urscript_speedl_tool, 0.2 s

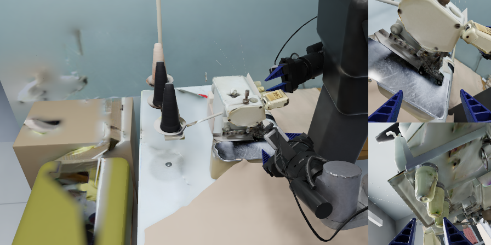R 286 573 941, -89 10 -44, 25 92 -30, 33. L 247 586 658, -21 29 93, 76 -55 34, 70. Camera 772, 0 62 79, 100 0 0

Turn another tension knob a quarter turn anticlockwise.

speedl(in_tool([-0.025, 0.012, 0.009, 0.03, -0.13, 1.43]), a=5) # right
rq_move(173) # right
speedl(in_tool([0.000, 0.000, 0.000, 0.00, 0.00, 0.00]), a=5) # left
rq_move(81) # left
